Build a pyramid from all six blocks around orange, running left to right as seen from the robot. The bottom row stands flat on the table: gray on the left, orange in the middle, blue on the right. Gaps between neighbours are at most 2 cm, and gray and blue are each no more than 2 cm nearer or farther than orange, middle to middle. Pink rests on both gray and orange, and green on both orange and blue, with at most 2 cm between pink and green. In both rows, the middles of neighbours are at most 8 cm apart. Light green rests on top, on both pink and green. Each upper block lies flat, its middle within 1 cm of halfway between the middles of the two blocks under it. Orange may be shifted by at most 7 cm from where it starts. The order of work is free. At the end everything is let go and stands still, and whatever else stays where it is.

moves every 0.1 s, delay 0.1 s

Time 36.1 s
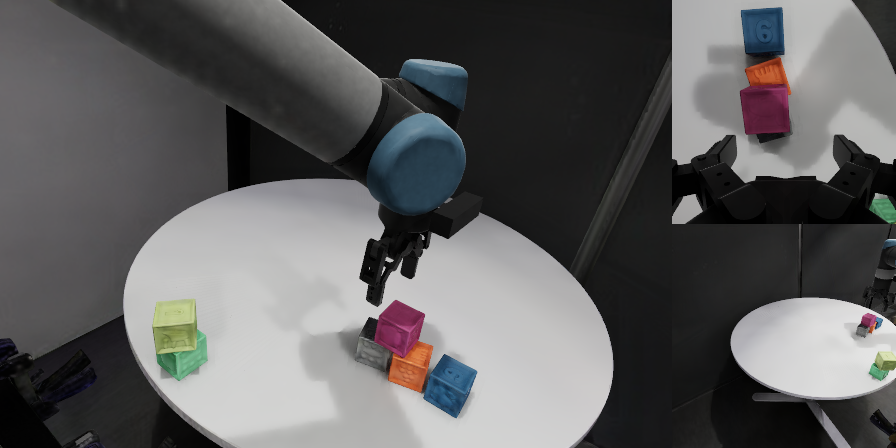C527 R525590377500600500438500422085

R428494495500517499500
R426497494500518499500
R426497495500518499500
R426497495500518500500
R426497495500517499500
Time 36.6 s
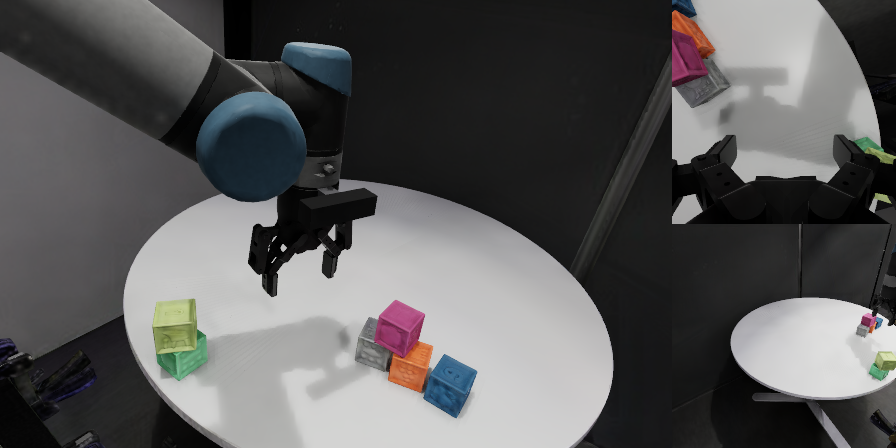C527 R489588374499600500417499444085

R426497494501517499500
R426498494501517499500
R434499495501516500500
R441500496500514500500
R462504498500509500500
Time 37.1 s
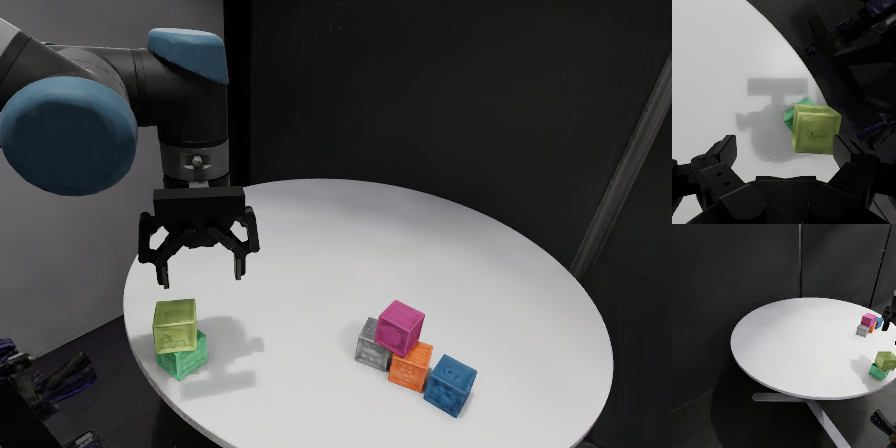C527 R457588370500600500405500468085

R476508499500505500500
R492507500
R496503501
hold
hold
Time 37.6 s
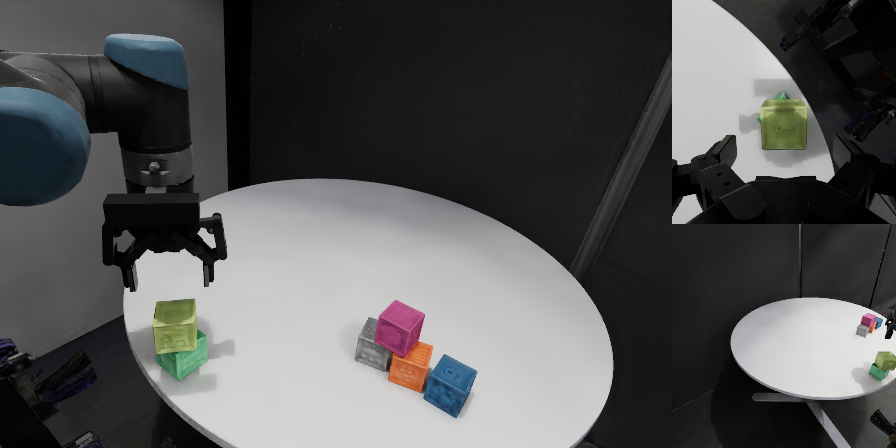C527 R449590369499600500403499474085

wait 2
R500506502
R500513502
R500526502
R499533502
R499537501
R499534500
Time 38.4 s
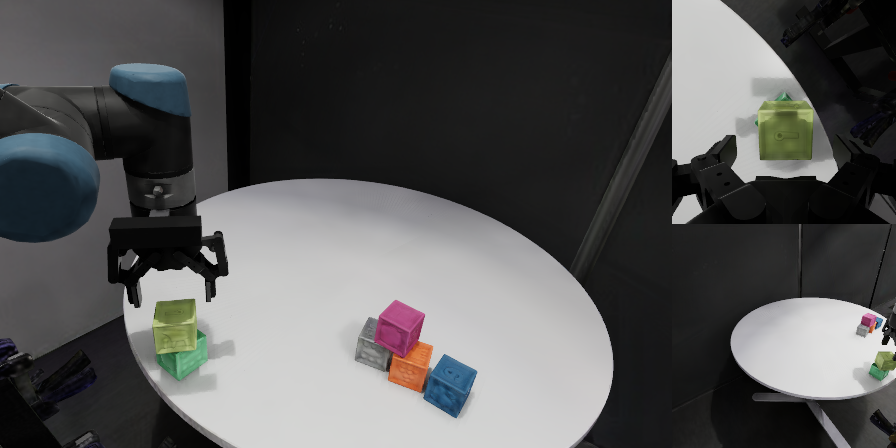C527 R449599370500600500403500474085

R499527500
R499522500
R499513500500500500460
R499508499500500500460
R499502499500500500460
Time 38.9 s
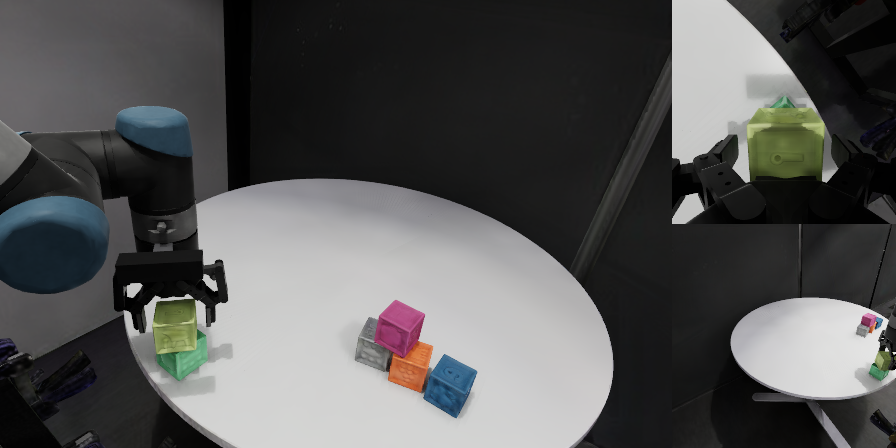C527 R449609370500600500403500474075

R500501499500500500460
R500499500500500500460
R500499500500500500460
R500499500500500500460
R500499499500500500460
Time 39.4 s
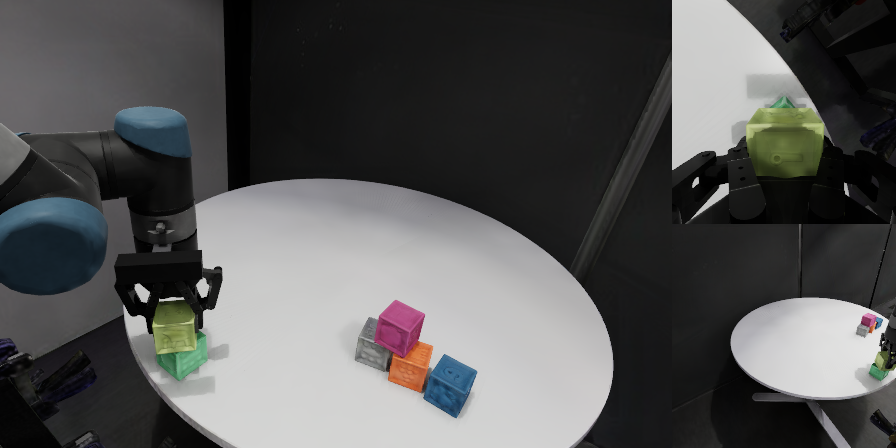C527 R449609370500600500403500474045

hold
hold
hold
hold
R503496500
R506492501
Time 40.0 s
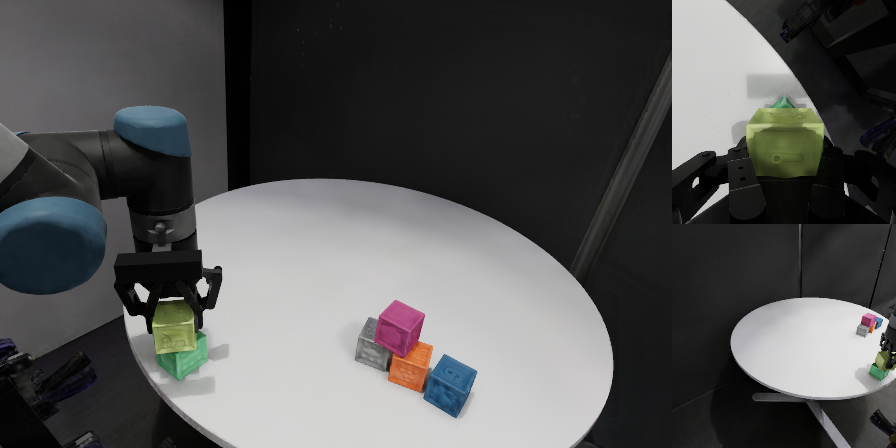C527 R449609370500600500403500474045

R520483502
R533477503
R551481504
R560490505
R562506505
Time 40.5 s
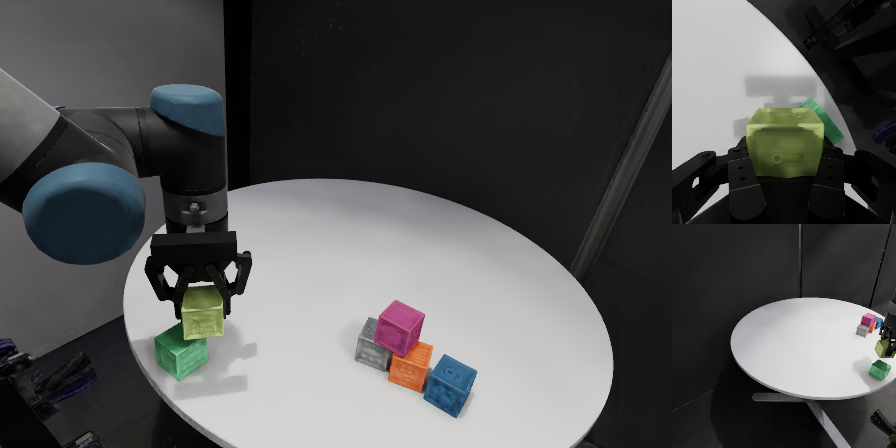C527 R459602371500600500403500474045

R559515505
R544527504
R532533503
R514527502
R507517501
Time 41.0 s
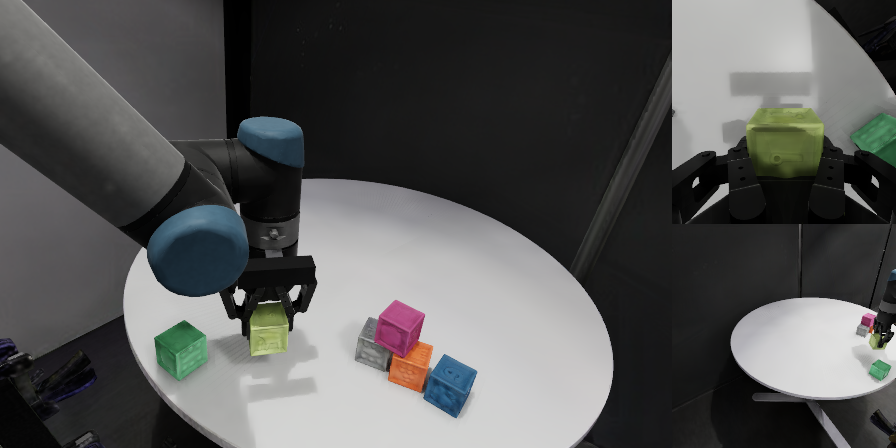C527 R481610373500600500403500474045

R502506500
R501504500
hold
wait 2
R500505500
R500509500
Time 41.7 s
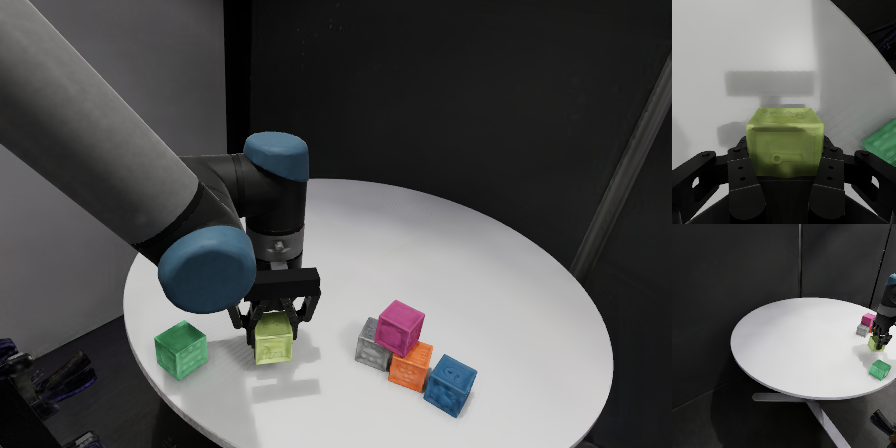C527 R483614373500600500403500474045

R500516500
R500519500
R500519500
R500515500
R500510500
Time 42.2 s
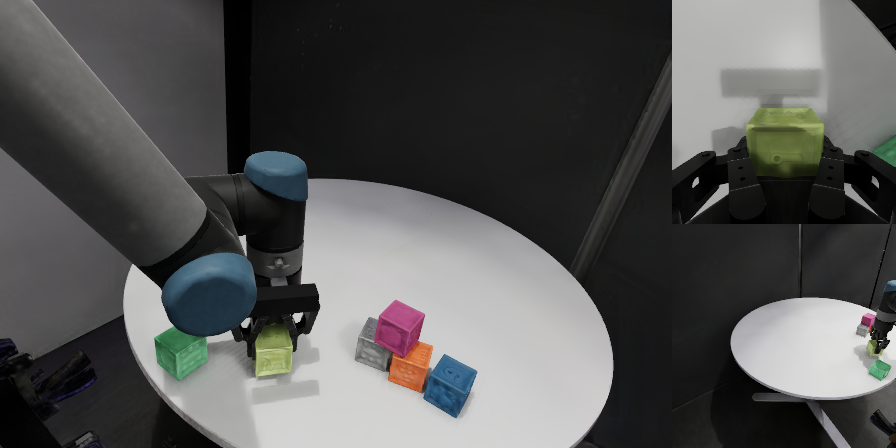C527 R483621373500600500403500474045

R499506500
R499502500
hold
hold
hold
R500500500500500500540
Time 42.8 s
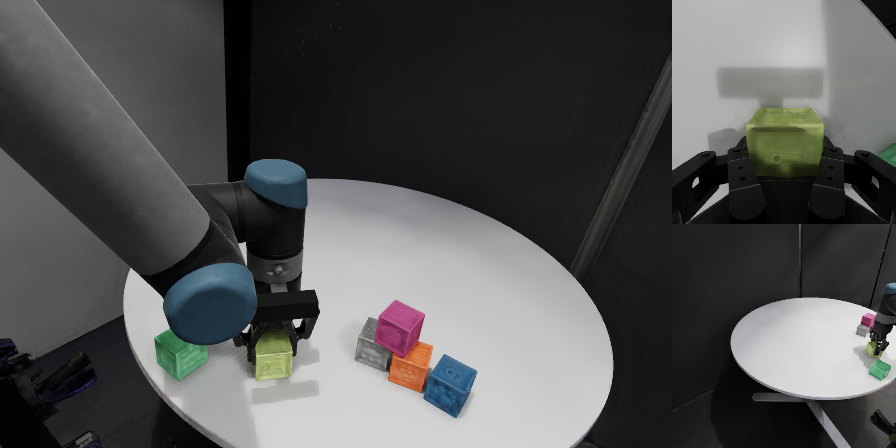C527 R483623373500600500403500474045

R500500500500500500540
R500499500500500500540
R500498500500500500531
R500494500500500500520
R500491500500500500509
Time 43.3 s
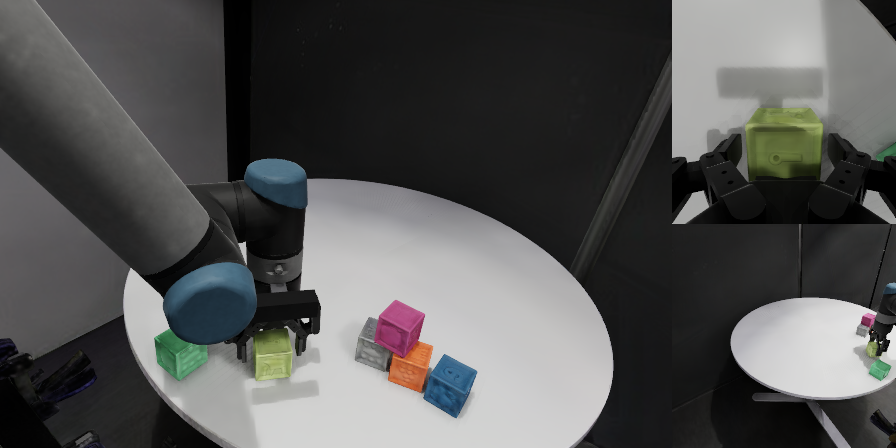C527 R483623373500600500403500474080

R500474500
R501461500
R499452501500498500500
R495455501500496500500
R478470500500486499500
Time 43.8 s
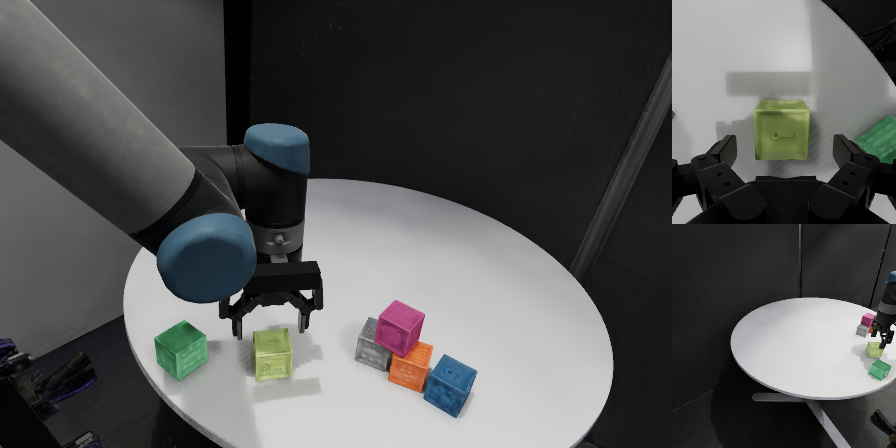C527 R482610373499600500404499473085

R463483499500478499500
R444495499500467499500
R437496499500462500500
R438498498500463500500
R446498498500467500500
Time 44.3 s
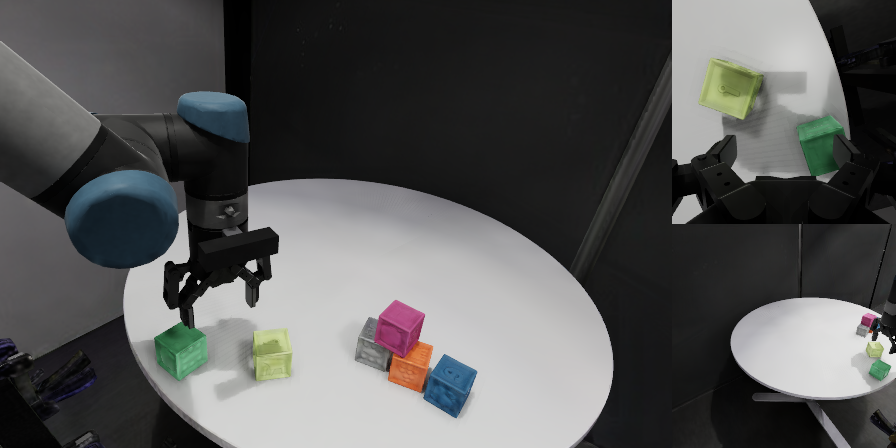C527 R462604372499600500423499436085

R464498499500479499500
R478499500501487499500
R494499501500496499500
R498499500
hold
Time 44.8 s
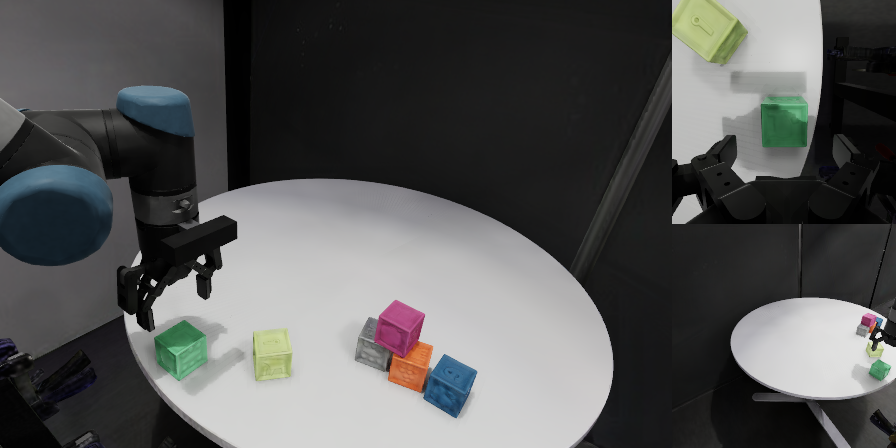C527 R449604372500600500442500419085

hold
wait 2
R500507500
R500514500
R499526500
R499533500
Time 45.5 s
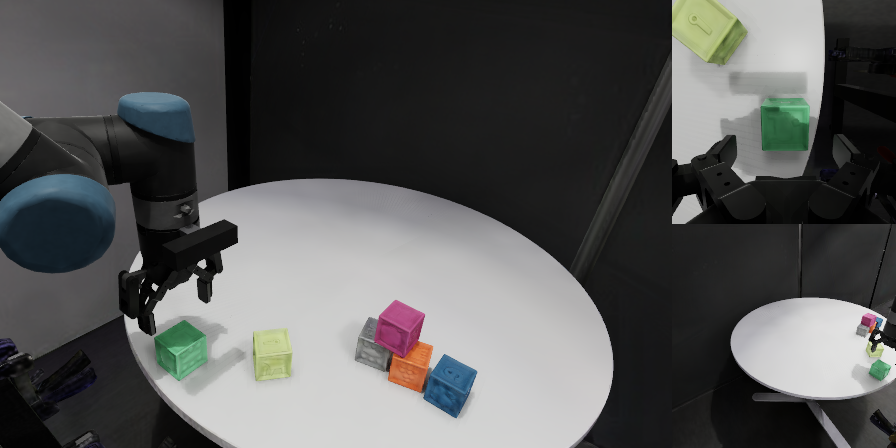C527 R449607372500600500442500418085

R499537500
R499535500
R499528500
R499522499
R500513499500500501460
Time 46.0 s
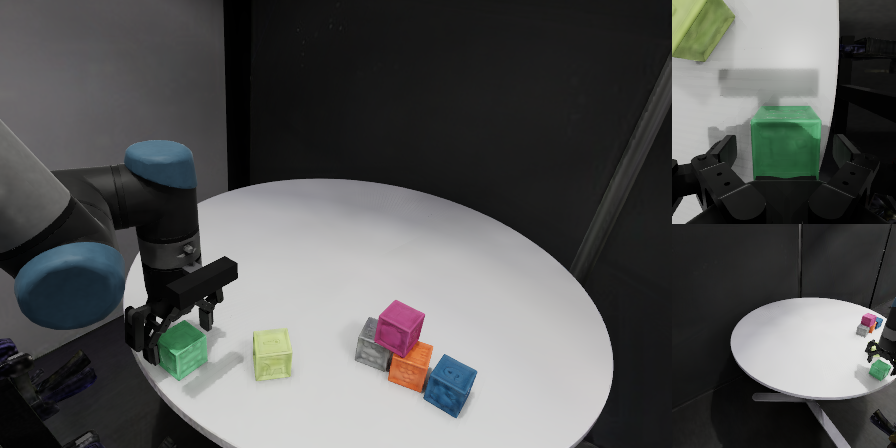C527 R449621372500600500442500418085

R499508499500500501460
R500502500500500500460
R500500500500500500460
R500499500500500500460
R500499500500500500460
